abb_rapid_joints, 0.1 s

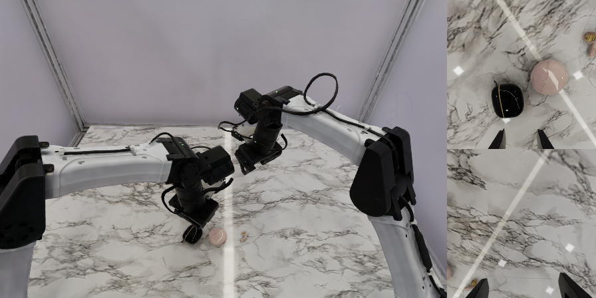R joints 39 129 126 -74 2 3, 386 -101 138, 20 11 -97, 58 -82 3, 66. L joints -58 117 96 -62 -3 -22, 232 49 92, 13 -8 -99, -58 -82 -1, 30. Camera -158 -6 673, 75 -1 -66, 0 -100 2
T_ROB_R: MoveAbsJ [38.9,129.5,125.9,-73.9,1.6,2.8], vmax, fine, tool0;
T_ROB_R: g_MoveTo 66.1;
T_ROB_L: MoveAbsJ [-57.7,116.5,96.1,-62.2,-3.1,-22.1], vmax, fine, tool0;
T_ROB_L: g_MoveTo 29.8;

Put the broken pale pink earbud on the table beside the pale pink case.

T_ROB_R: g_MoveTo 65.8;
T_ROB_L: MoveAbsJ [-57.2,113.4,93.0,-60.8,-3.3,-22.1], vmax, fine, tool0;
T_ROB_L: g_MoveTo 29.7;
